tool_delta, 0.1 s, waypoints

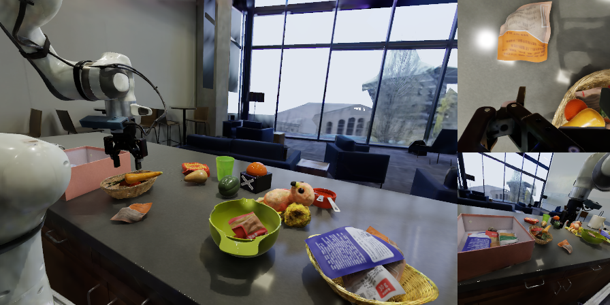R -325 235 704, 3 100 3, -96 2 26, 80. Camera 382, 1 23 97, 100 -4 0

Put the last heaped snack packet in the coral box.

R539464534498499499499
